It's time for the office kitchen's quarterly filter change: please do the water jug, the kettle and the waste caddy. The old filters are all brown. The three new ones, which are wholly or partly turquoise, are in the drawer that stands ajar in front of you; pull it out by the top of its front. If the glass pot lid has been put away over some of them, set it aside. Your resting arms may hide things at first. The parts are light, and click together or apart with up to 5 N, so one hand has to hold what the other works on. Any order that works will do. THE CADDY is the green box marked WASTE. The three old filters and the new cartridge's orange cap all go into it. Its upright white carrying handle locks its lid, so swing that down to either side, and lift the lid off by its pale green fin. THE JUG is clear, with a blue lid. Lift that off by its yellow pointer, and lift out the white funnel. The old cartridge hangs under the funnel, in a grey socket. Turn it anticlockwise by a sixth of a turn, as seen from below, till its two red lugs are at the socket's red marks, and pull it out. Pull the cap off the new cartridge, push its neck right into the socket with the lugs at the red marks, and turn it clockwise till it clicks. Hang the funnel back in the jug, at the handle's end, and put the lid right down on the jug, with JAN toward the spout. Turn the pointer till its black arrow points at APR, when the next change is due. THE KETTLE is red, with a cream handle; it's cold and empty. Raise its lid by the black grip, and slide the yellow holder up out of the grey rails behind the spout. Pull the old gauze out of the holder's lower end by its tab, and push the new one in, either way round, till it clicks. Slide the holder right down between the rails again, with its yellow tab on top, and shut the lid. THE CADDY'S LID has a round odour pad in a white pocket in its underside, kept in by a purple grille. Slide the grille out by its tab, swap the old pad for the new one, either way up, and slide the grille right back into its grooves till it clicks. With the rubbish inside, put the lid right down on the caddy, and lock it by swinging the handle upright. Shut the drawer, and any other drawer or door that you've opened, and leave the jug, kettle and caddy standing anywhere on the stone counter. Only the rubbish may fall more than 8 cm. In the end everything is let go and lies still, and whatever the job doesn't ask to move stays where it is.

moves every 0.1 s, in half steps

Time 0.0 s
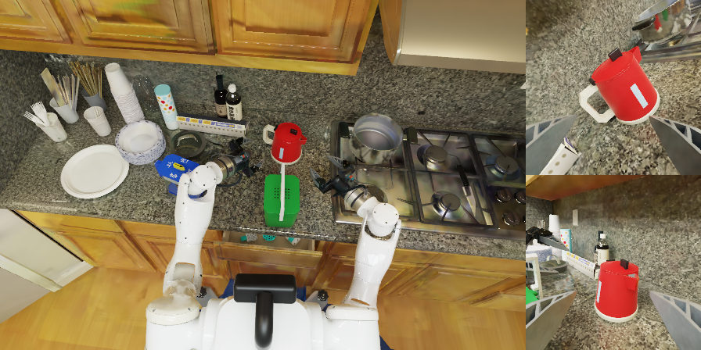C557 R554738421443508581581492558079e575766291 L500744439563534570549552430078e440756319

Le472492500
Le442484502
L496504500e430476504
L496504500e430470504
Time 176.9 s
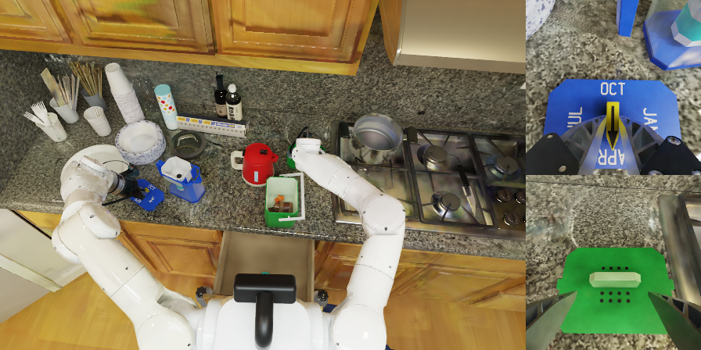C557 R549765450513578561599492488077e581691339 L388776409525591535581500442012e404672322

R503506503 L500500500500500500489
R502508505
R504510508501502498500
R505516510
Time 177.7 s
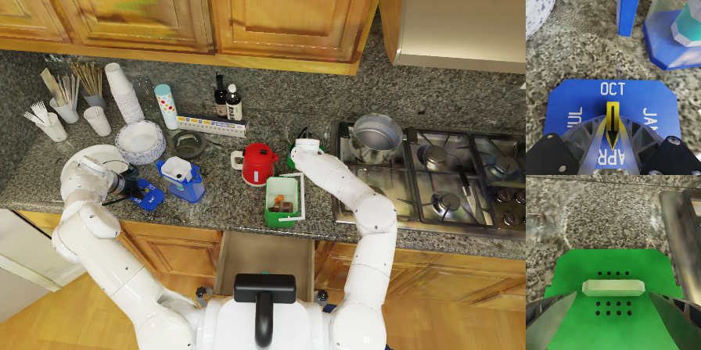C557 R550770454514578561599492487078e577694341 L388776409525591535581500442012e404672322

R502510507
R501512509
R504510508
R504510506
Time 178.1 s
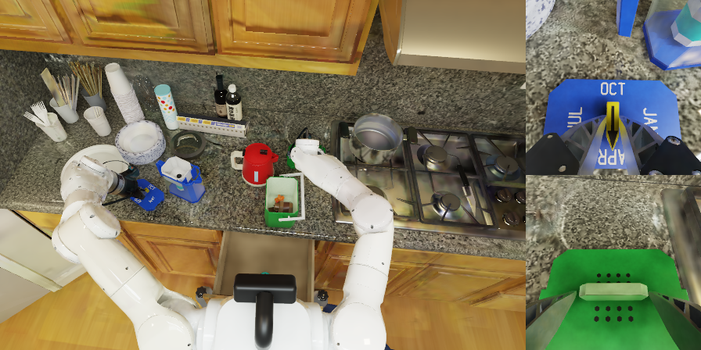C557 R550772455514578561599492487078e576695341 L388776409525591535581500442012e404672322

R504510508
R502508505
R501504503
hold
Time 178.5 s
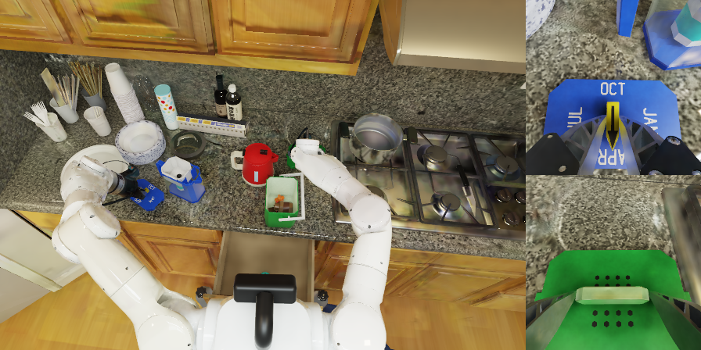C557 R551773456515578561599492487078e575696342 L388776409525591535581500442012e404672322

hold
hold
hold
R500500500502500501460 L500476500
R500500500502500501460 L500452500
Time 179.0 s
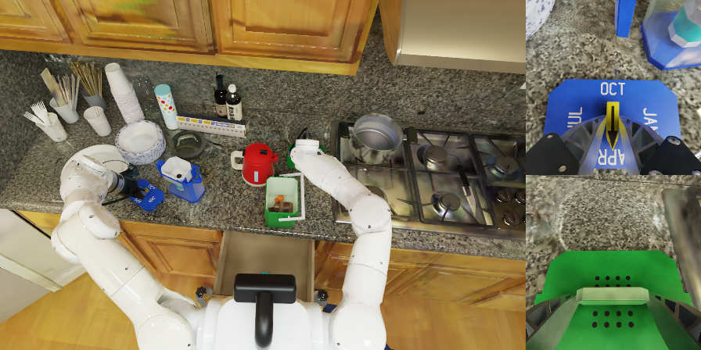C557 R550773456515578561599492487064e575696342 L389773409525591534581500442012e404671321

R501500498500500500460 L499430504
R501500498500500500460 L499422504
R500500500500500500460 L499432504
R500500500500500500460 L496430505
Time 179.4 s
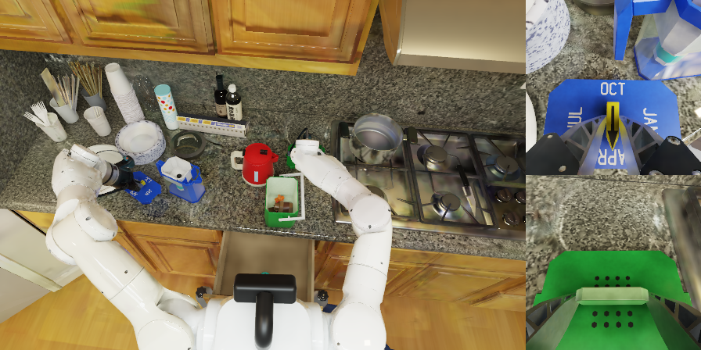C557 R550773456514578561599492487064e575696342 L389760409525591534581499442012e405665319

L497426503
L496428505
L497428503
L497426501
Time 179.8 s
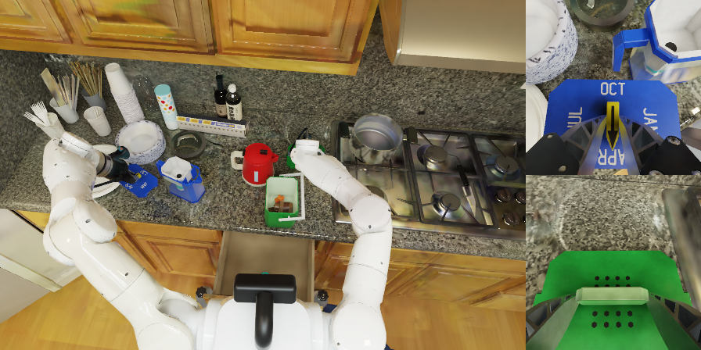C557 R550773456514578561599492487064e575696342 L389747409525591534581499442012e407661317

L498428506
L513448505502494501490
L527464501500492500490
L541470498501492498490
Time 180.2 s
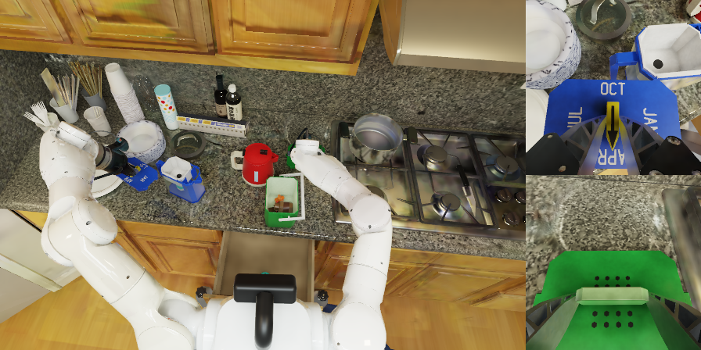C557 R550773456514578561599492487064e575696342 L393737409524591535584499445012e410656315

L542474501501492498490
L540482500500494500490
L535490502500494500490
L535496502500494500490
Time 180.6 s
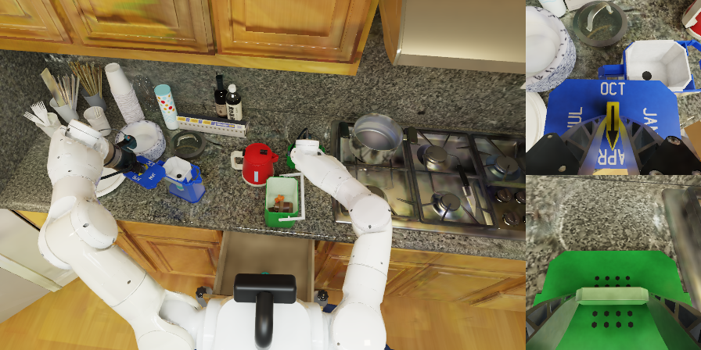C557 R550773456514578561599492487064e575696342 L400735409522591536587499450012e412651311

L533500502
L532502501502498501490
L525500501502496501490e499492487
L522500499
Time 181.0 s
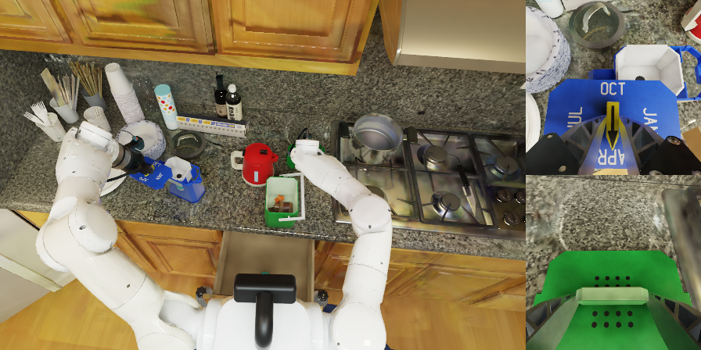C557 R550773456514578561599492487064e575696342 L405736409520591537588500452012e413649309

L515496501
L511500500
L512500502500496500490
L516500502
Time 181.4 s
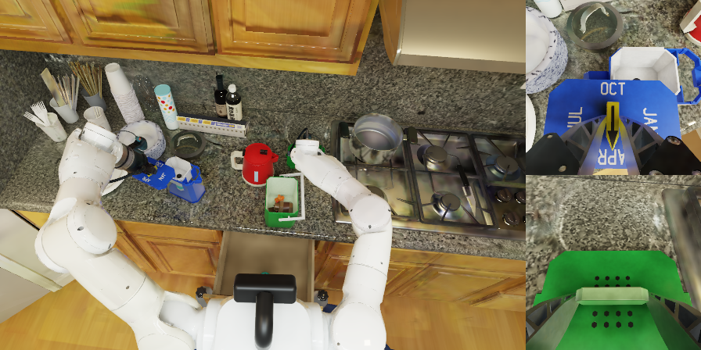C557 R550773456514578561599492487064e575696342 L407737409519591537589500454012e413648309

L518498502
L512498502
L506498502
L502496501
